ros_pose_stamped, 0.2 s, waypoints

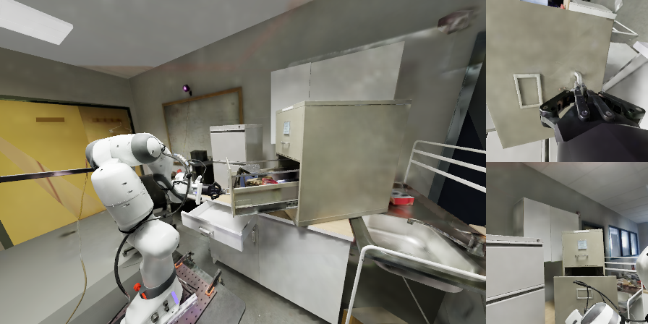R 479 34 221, 62 -74 -24, -17 17 -97, 11. Camera -172 -558 637, 81 54 -23, 54 -84 -4
pose: {position: {x: 0.4786, y: 0.0339, z: 0.2206}, orientation: {x: -0.275, y: 0.737, z: -0.582, w: 0.207}}
gripper: {position: 0.0107}

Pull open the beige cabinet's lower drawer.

pose: {position: {x: 0.4718, y: 0.0547, z: 0.2216}, orientation: {x: -0.283, y: 0.733, z: -0.576, w: 0.223}}
gripper: {position: 0.0046}
